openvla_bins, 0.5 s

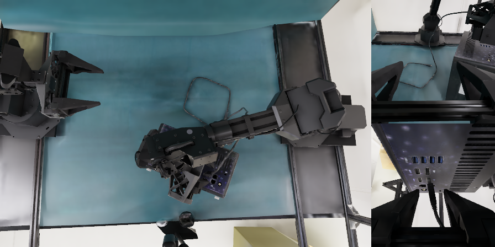R 54 123 572, 50 36 79, 36 -91 19, 32. L -209 -86 542, 99 4 10, -2 97 -23, 73. Camera 815, 4 -18 -98

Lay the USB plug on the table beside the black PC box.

128 128 128 128 130 128 0 128 128 128 128 128 128 255
